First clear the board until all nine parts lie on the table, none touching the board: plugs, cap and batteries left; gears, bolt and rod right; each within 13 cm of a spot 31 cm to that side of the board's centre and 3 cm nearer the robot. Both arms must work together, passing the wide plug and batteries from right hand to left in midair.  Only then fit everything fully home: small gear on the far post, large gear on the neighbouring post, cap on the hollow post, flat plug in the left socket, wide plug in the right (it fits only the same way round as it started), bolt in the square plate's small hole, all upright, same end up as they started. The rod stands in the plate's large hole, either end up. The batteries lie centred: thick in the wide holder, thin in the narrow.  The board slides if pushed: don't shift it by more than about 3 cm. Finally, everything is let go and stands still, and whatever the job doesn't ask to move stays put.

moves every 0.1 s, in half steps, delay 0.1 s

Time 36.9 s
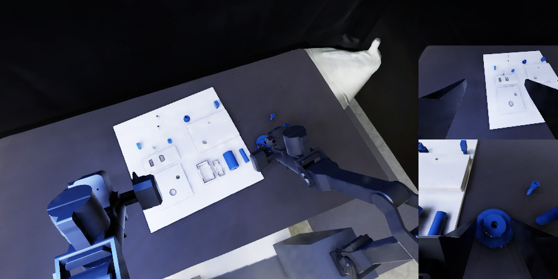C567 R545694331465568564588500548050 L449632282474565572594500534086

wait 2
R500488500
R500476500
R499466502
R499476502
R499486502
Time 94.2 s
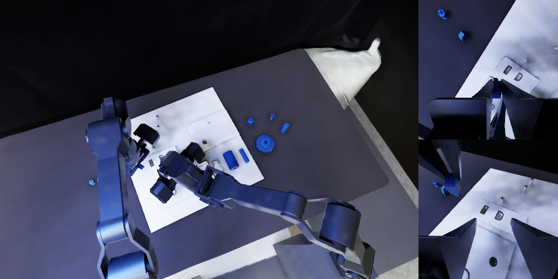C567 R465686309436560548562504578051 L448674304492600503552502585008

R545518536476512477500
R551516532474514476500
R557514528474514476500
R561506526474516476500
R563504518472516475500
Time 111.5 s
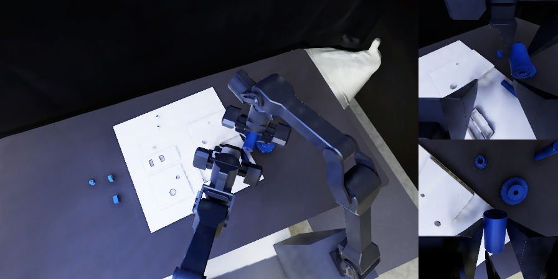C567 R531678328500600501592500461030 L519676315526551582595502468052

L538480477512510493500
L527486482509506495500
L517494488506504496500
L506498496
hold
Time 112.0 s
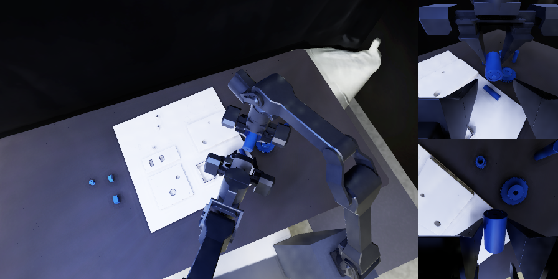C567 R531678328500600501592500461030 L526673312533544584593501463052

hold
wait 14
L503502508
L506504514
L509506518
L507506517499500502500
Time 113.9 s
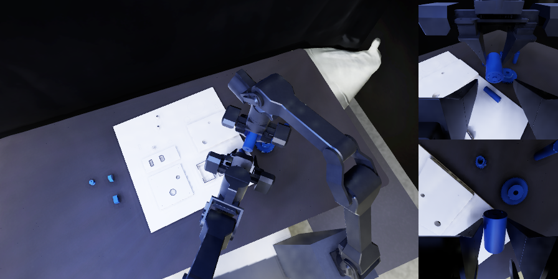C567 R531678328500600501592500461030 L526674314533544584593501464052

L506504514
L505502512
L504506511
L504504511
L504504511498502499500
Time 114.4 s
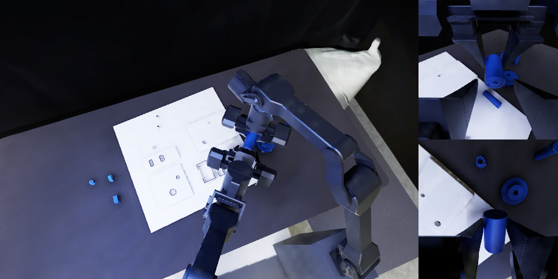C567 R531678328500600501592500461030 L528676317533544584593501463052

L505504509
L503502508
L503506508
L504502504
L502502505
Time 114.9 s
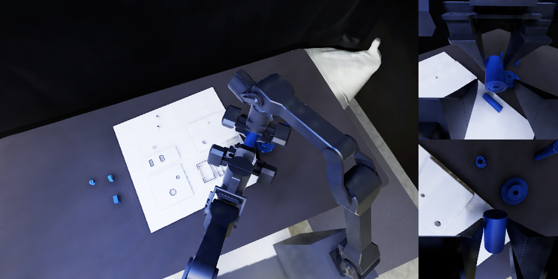C567 R531678328500600501592500461030 L528676319533545583593500463052

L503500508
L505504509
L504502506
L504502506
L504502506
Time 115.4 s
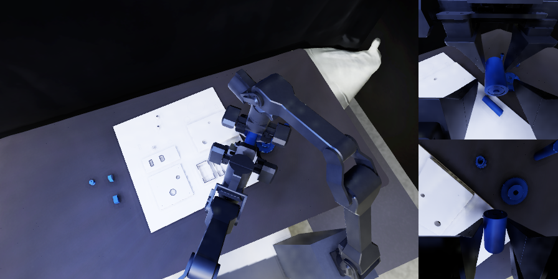C567 R531678328500600501592500461030 L529677320533545583593500463052

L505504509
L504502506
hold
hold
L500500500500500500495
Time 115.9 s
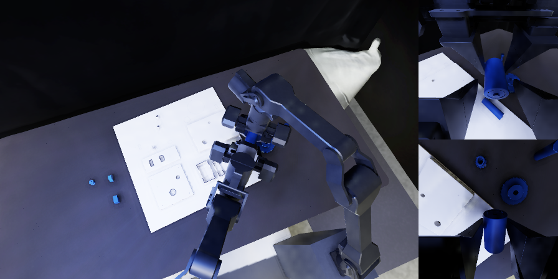C567 R531678328500600501592500461030 L530677321533545583593500463052

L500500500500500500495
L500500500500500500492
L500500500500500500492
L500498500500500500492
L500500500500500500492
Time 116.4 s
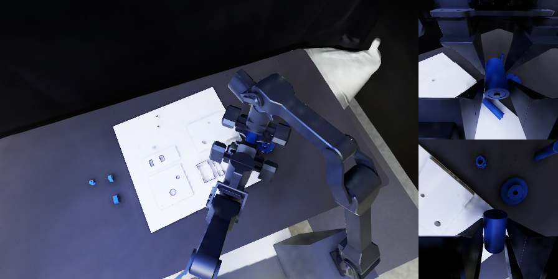C567 R531678328500600501592500461030 L530677321533545583593500463035

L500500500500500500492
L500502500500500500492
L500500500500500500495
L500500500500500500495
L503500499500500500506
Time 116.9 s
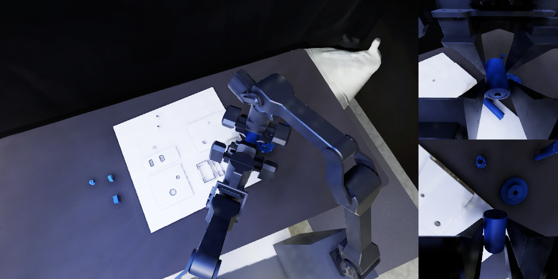C567 R531678328500600501592500461030 L529677322533545583593500463030

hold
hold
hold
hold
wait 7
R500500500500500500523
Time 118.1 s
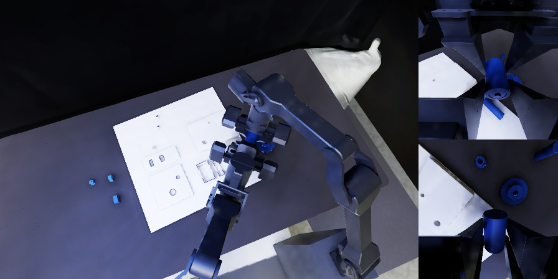C567 R531678328500600501592500461030 L530677322533545583593500463030

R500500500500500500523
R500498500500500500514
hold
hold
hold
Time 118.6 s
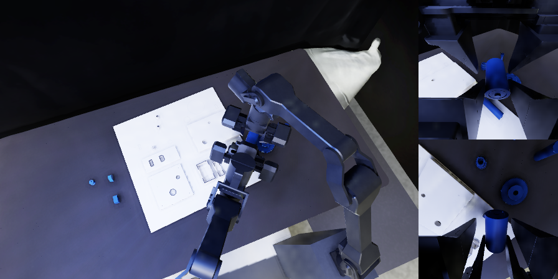C567 R531678328500600501592500461052 L530677321533545583593500463030

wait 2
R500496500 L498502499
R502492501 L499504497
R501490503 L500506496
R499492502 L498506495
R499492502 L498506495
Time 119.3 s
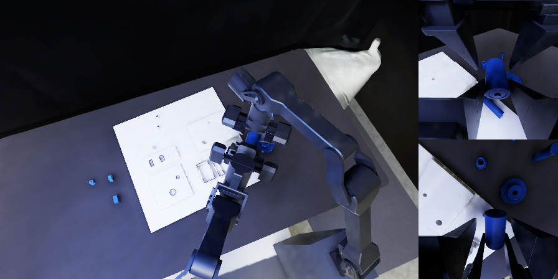C567 R531677328500600501592500461052 L529678321533545583593500463030

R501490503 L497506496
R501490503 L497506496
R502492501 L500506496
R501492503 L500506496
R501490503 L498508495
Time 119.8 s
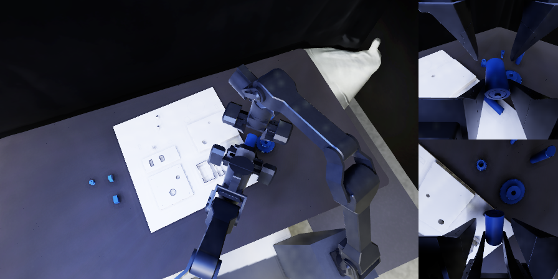C567 R531674329500600501592500461052 L529680320533545583593500463030

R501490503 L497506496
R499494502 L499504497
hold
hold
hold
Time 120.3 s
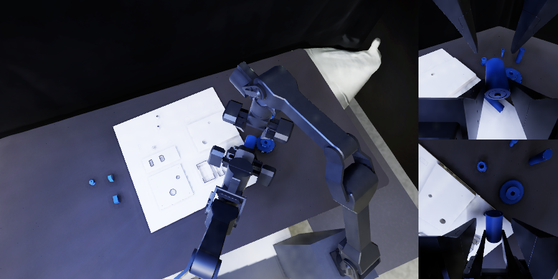C567 R531673329500600501592500461052 L529681319533545583593500463030

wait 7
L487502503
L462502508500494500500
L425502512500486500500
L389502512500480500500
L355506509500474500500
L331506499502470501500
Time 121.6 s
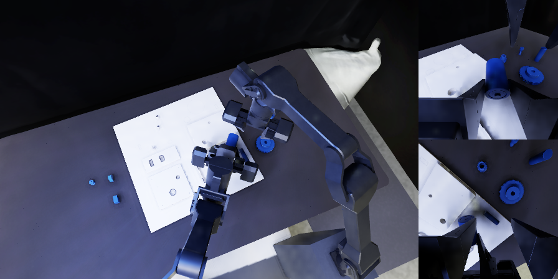C567 R531673329500600501592500461052 L512682321524545586596500473030

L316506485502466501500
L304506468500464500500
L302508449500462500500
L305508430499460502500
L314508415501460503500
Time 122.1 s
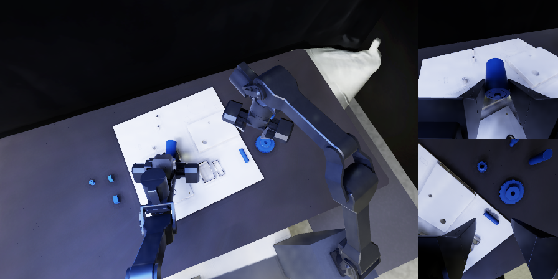C567 R531673329500600501592500461052 L465684314496545589600500505030

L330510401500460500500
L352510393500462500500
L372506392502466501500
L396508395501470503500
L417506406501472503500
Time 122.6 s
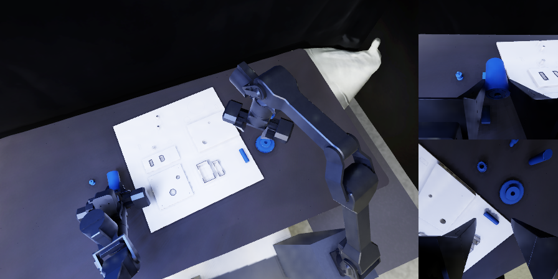C567 R531673329500600501592500461052 L424686286465545582592500539030

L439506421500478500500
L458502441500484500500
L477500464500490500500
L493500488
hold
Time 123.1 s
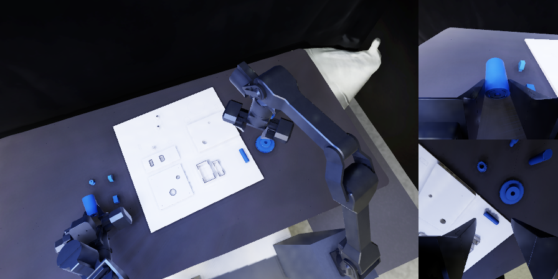C567 R531673329500600501592500461052 L415687274455545577586500551030

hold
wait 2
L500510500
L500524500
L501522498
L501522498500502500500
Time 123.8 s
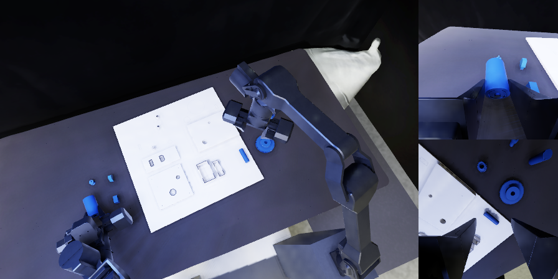C567 R531673329500600501592500461052 L415689274455544577586500551030

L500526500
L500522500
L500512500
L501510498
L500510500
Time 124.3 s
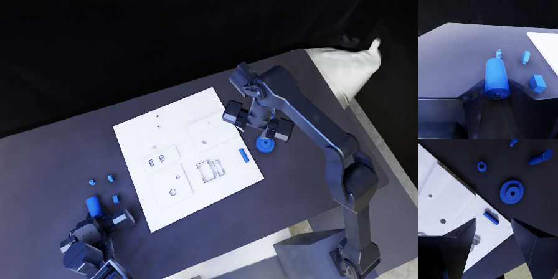C567 R531673329500600501592500461052 L415694274455544578587500550030

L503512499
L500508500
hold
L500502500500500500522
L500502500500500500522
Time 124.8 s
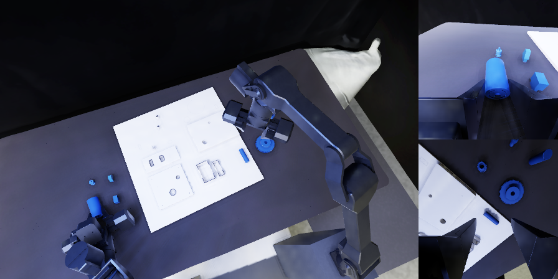C567 R531673329500600501592500461052 L415695274455544578587500550034

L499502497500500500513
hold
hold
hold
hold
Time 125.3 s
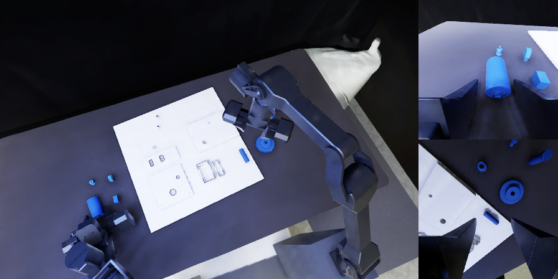C567 R531673329500600501592500461052 L415695274455544578587500550052

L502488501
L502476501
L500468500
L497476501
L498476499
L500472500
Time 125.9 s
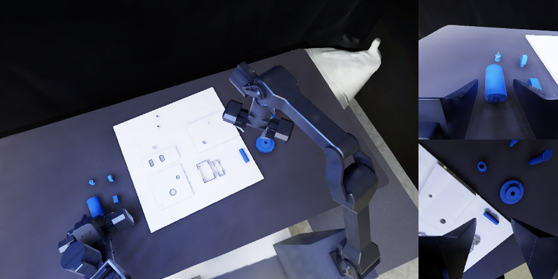C567 R531673329500600501592500461052 L415690274455544578587500550052

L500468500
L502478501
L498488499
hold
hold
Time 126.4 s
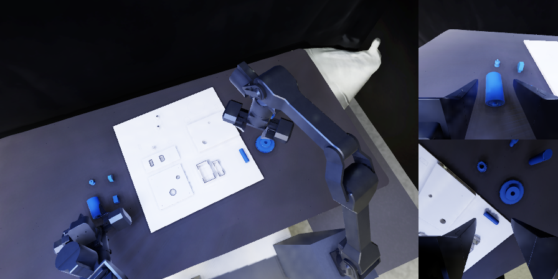C567 R531673329500600501592500461052 L415685274455544578587500550052

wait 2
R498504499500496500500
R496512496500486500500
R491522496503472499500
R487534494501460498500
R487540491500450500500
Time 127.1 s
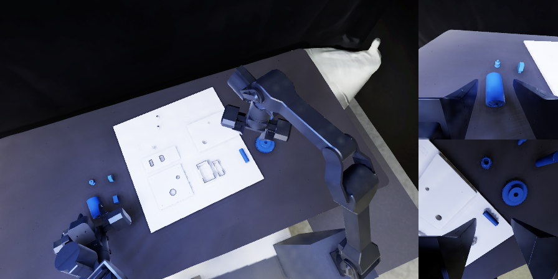C567 R530676328500600501596500473052 L415685274455544578587500550052

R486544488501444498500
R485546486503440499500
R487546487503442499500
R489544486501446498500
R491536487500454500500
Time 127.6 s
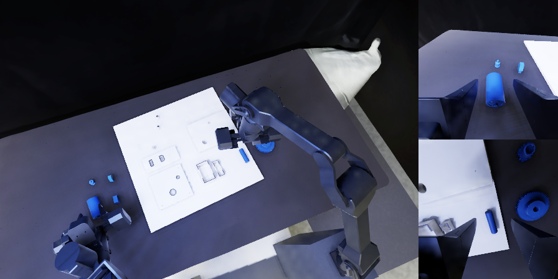C567 R527688324499600501598501522052 L415685274455544578587500550052

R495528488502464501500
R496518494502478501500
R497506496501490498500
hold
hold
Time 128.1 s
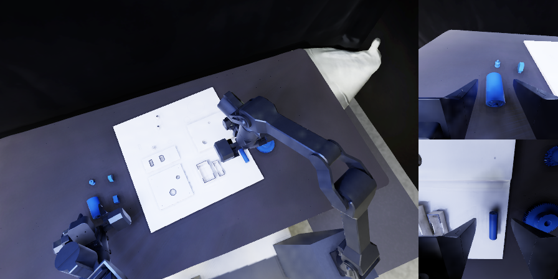C567 R526693322499600501590501543052 L415685274455544578587500550052

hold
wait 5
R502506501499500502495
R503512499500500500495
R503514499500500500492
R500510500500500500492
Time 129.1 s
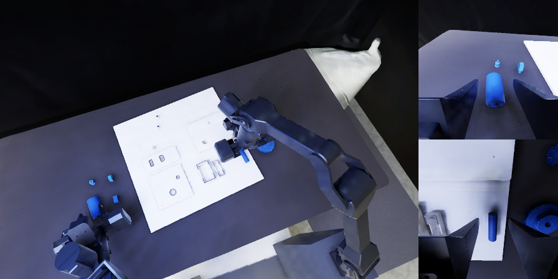C567 R526694322499600501591500542044 L415685274455544578587500550052

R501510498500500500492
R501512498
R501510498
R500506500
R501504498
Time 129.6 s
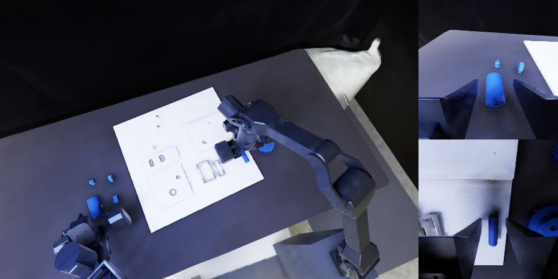C567 R526697322499600501591500542035 L415685274455544578587500550052

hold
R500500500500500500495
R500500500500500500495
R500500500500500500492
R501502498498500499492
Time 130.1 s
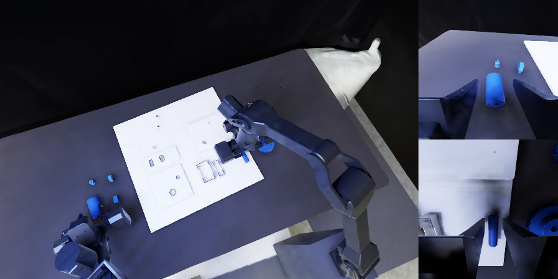C567 R526697322499600501591500542029 L415685274455544578587500550052

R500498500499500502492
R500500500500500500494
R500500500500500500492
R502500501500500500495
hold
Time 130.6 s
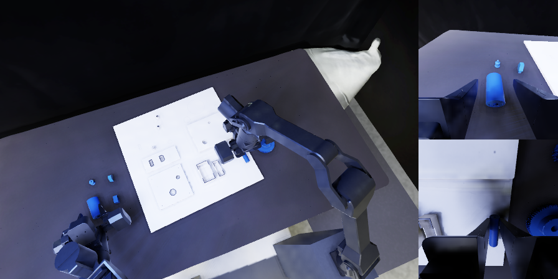C567 R526697322499600501591501542012 L415685274455544578587500550052

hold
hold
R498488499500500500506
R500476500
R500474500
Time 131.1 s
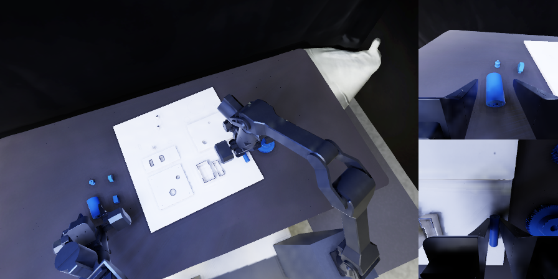C567 R526695322499600501591501542012 L415685274455544578587500550052

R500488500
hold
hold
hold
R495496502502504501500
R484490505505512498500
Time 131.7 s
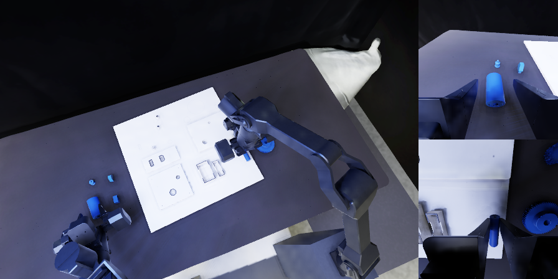C567 R526693322499600501591501542012 L415685274455544578587500550052

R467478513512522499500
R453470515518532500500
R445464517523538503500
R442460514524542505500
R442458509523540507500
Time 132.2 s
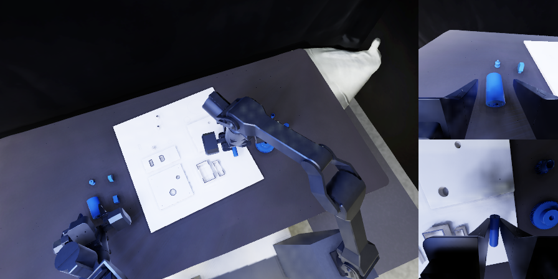C567 R514685326501599517599496516012 L415685274455544578587500550052

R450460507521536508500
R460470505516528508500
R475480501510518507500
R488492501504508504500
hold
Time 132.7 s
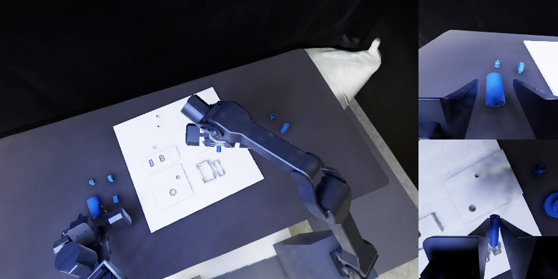C567 R506679326501596528600500495012 L415685274455544578587500550052

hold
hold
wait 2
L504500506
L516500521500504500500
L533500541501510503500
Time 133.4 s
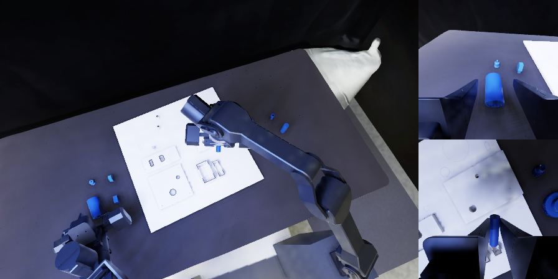C567 R506679326501596528600501495012 L417685275456544578587501548052

L550496561504514506500
L570494575505518507500
L591494583508520506500
L611492588510522507500
L627492585511524505500
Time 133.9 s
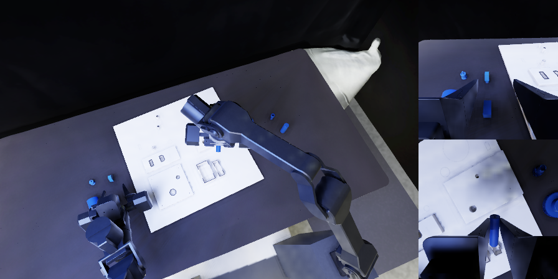C567 R506679327501596528600501495012 L436684293468538587594504533052

L644490580513526504500
L656488568514526503500
L661490553515526501500
L664490538514526498500
L660490523513524497500
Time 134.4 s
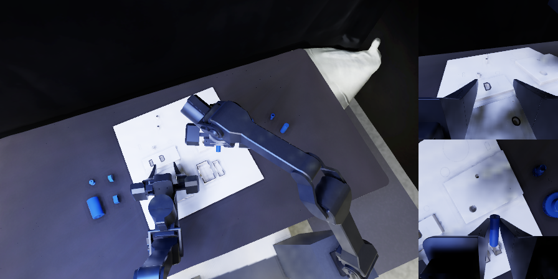C567 R506679327501596528600501495012 L474682309488527596599504511052

L648490508513522497500
L628492498511518496500
L604492493510514494500
L580496492507512495500
L546498493505508498500
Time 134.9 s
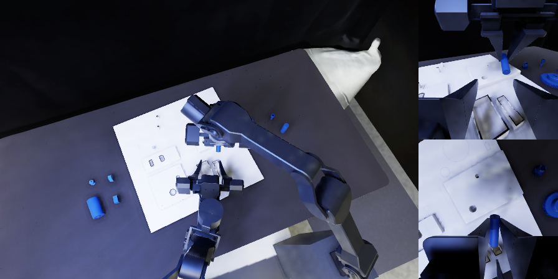C567 R506679327501596528600501495012 L502681309503519598600501497052

L517498497
hold
hold
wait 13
L502498510500500500495
L502498519498498499495
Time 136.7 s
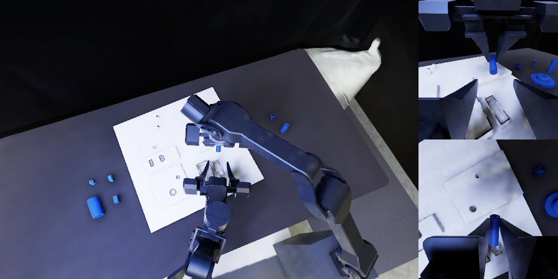C567 R506679327501596528600501495012 L506681308505517598600500495050

L500494522500498500493
L500496518
L499496515
L500498513498500499495
L500500513497498501492
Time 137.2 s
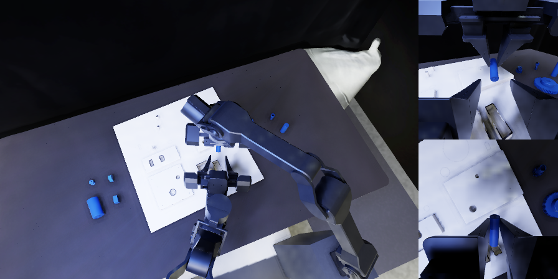C567 R506679327501596528600501495012 L506680313504518598600500496038

L500496513
L503496513
L502498510
L502498510
L499500506
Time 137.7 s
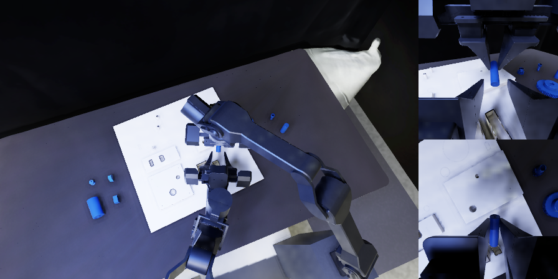C567 R506679327501596528600501495012 L506680316503519598600501497034

hold
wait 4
L501500503
L501500507
L502498510
L502498510
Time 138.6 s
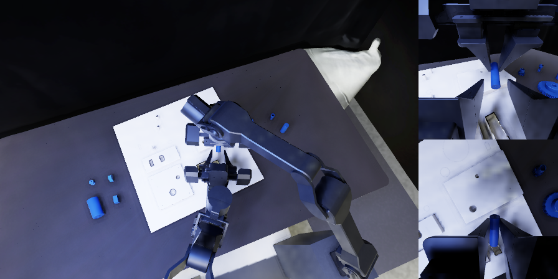C567 R506679327501596528600501495012 L506679317503519598600500497034

L500500509
L500498509
L503500508
L502498510
L502498505
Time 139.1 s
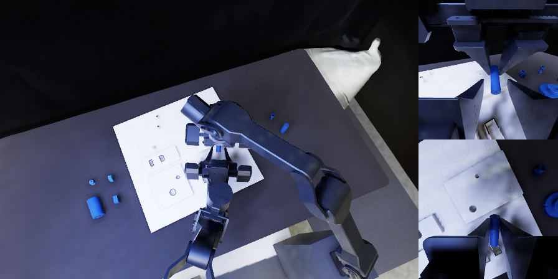C567 R506679327501596528600501495012 L507679319503519598600500497034

hold
L500500500502502501495
L500500500500502500495
L503502499500502500492
L497500501500500500492
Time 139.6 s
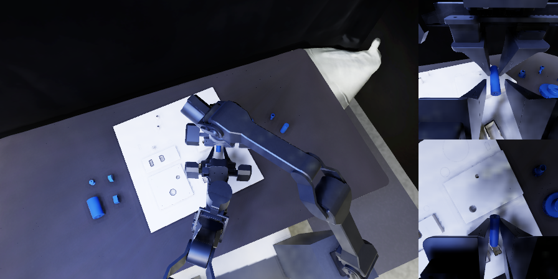C567 R506679327501596528600501495012 L507679320504519598600501496026

L500498500500500500495
L500500500501500498493
L500500500501500498492
L500500500500500500494
L500500500500500500495
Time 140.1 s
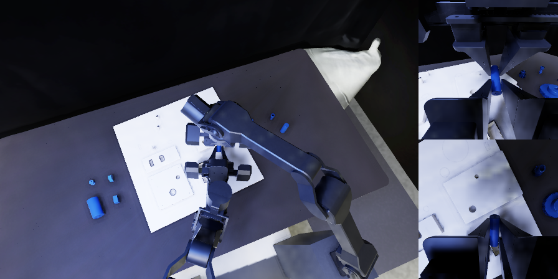C567 R506679327501596529600500495012 L507679320504518598600501496013

L500498500500500500495
hold
hold
hold
L500500500500500500506
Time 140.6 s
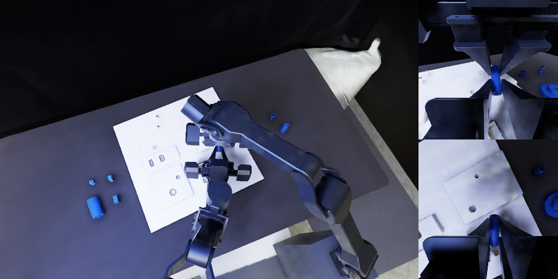C567 R506679327501596528600500495012 L507679320504519598600501496011

hold
hold
hold
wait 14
R500500500500500500523
R500502500500500500523
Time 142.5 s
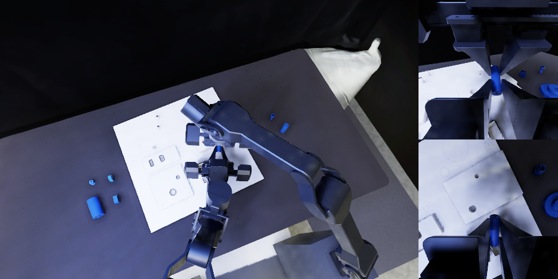C567 R506679327501596528600500495016 L507679320504519598600501496011

R500500500500500500514
hold
hold
hold
hold
